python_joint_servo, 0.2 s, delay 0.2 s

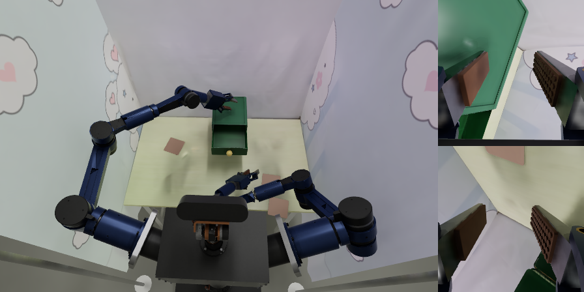R joints 153 -106 76 25 -124 102, 375 -162 128, 65 -56 -52, 25 80 -55, 46. L joints -6 74 -52 -118 33 -72, 679 -48 286, 38 -66 -64, 32 -56 77, 45. Camera -187 -29 1282, 52 3 -85, 4 -100 -1
right.servo_j([2.668, -1.855, 1.329, 0.431, -2.159, 1.784])
right.gripper.move(0.046)
left.servo_j([-0.103, 1.299, -0.904, -2.065, 0.567, -1.260])
left.gripper.move(0.045)

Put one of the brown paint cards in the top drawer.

right.servo_j([2.640, -2.008, 1.047, 0.813, -2.192, 1.711])
right.gripper.move(0.045)
